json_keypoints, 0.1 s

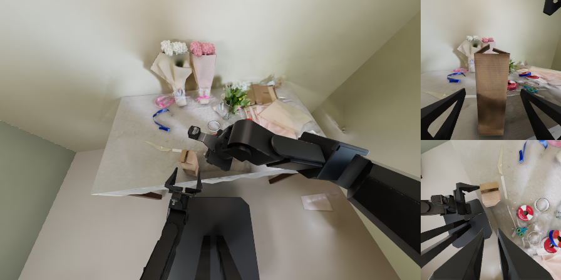R 369 25 264, 14 41 -90, 95 -32 0, 23. L 354 122 121, 98 -15 15, -15 -99 0, 99. Base. Camera 218 25 630, 50 0 -86, 0 -100 0
{"right": {"points": [352.3, -24.5, 372.3, 348.8, 32.0, 264.3, 389.4, 18.4, 264.4]}, "left": {"points": [236.6, 139.8, 103.3, 345.1, 63.3, 121.0, 362.9, 180.9, 121.0]}, "base": [0.0, 0.0, 0.000]}

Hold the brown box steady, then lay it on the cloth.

{"right": {"points": [352.3, -24.4, 372.4, 348.2, 32.3, 264.4, 390.1, 18.3, 264.5]}, "left": {"points": [245.9, 139.1, 102.8, 354.3, 62.4, 120.1, 372.3, 179.9, 120.4]}}
